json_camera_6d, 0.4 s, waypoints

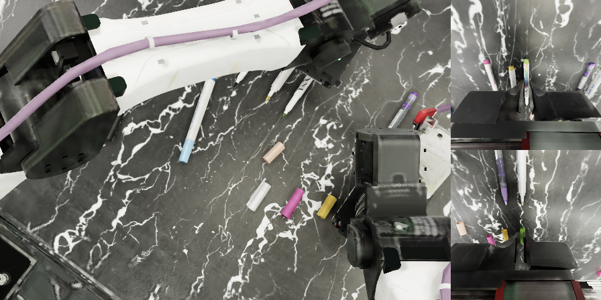R 173 83 737, 23 -12 97, 82 55 -13, 10. L 124 -115 779, 23 -14 96, 83 55 -12, 10. Camera 760, -2 -19 -98
{"right": {"position": [0.173, 0.083, 0.737], "rotation": [0.520, -0.824, -0.224, 0.822, 0.554, -0.128], "gripper": 0.010}, "left": {"position": [0.124, -0.115, 0.779], "rotation": [0.513, -0.823, -0.245, 0.826, 0.551, -0.119], "gripper": 0.010}}

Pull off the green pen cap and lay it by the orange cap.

{"right": {"position": [0.173, 0.084, 0.736], "rotation": [0.525, -0.823, -0.218, 0.820, 0.557, -0.130], "gripper": 0.000}, "left": {"position": [0.122, -0.114, 0.777], "rotation": [0.512, -0.826, -0.238, 0.829, 0.547, -0.117], "gripper": 0.000}}
